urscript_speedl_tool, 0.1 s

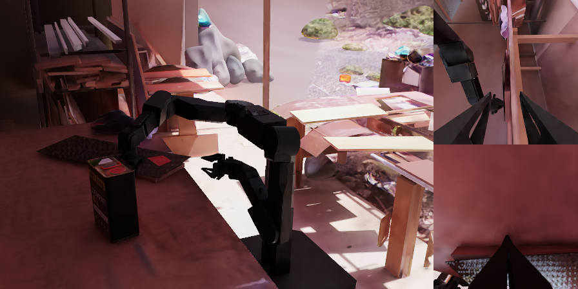R -346 796 1789, 6 100 1, -82 4 57, 0. L -58 795 1936, -89 -1 45, 0 100 1, 50. Base. Camera 808, 0 34 94, 100 0 0

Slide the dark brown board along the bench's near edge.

speedl(in_tool([-0.026, -0.004, 0.004, -0.09, 0.03, -0.11]), a=5) # right
rq_move(255) # right
speedl(in_tool([0.000, 0.000, 0.000, 0.00, 0.00, 0.00]), a=5) # left
rq_move(129) # left
set_base([0.000, 0.000, 0.00])
